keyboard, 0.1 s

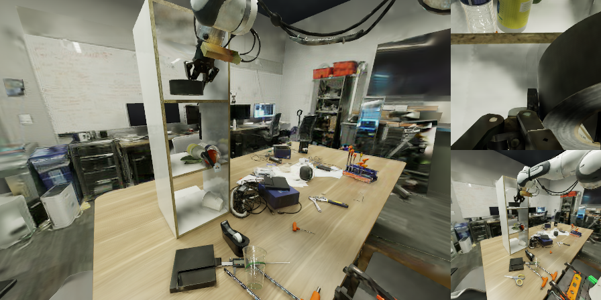R -111 -60 693, -33 84 44, -81 -2 -58, 31. Camera 601, 0 28 96, 100 1 0

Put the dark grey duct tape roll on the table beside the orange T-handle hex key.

> d18 f2 s19 q1 x31
